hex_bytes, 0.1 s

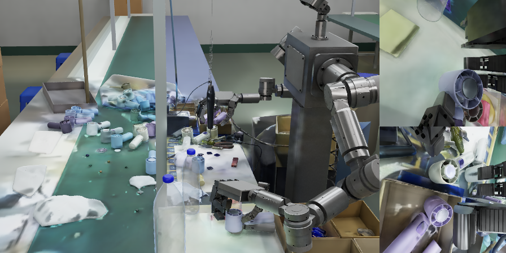R 118 774 2164, -24 96 -15, 94 19 -27, 75, tips -60 -50 146, -80 -135 144, -56 -155 142, -6 -90 64. L 134 767 1258, 4 100 -1, -87 4 49, 39, tips -58 85 125, -66 140 126, -33 139 122, -11 105 32. Camera 865, 0 35 94, 100 0 0

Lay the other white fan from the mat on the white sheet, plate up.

8288018628287CE79F6048008008008008008008008008008008008007FB7FA86B7CB7CD800FFF800800800800800800800800800800800800
